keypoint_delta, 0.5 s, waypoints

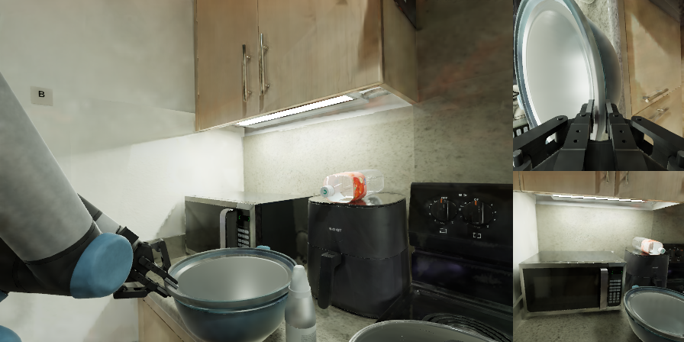R -191 232 517, 60 71 37, -59 70 -40, 11. Camera 381, 0 0 100, 100 2 0

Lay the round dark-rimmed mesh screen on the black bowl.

R500508500510489505491511493
